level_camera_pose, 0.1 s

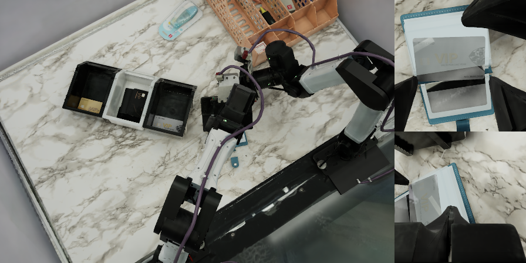R 106 1029 382, -92 36 -11, 9 48 87, 0. L 89 1016 308, 1 84 55, 100 -6 7, 87. Camera 1062, 0 97 25, 100 0 0
R526757346408536489509548587000 L522754327501584555600494507087

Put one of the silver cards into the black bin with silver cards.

R527759344408538487509550586000 L521757325500585553600495508087
